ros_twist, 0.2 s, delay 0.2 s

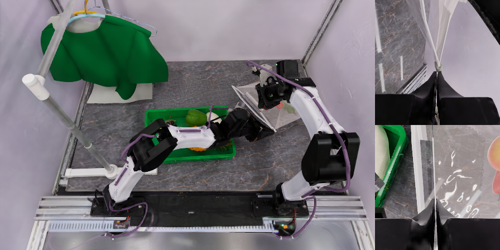R 364 -251 159, 47 32 -82, 52 -85 -4, 1. L 253 -275 142, 36 -86 -36, 20 -30 93, 0. Camera -178 10 942, 50 3 -87, 1 -100 -3

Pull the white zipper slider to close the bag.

right_twist: {linear: {x: 0.000, y: 0.000, z: 0.000}, angular: {x: 0.00, y: 0.00, z: 0.00}}
right_gripper: {position: 0.000}
left_twist: {linear: {x: -0.002, y: -0.001, z: -0.001}, angular: {x: 0.00, y: 0.00, z: 0.00}}
left_gripper: {position: 0.000}
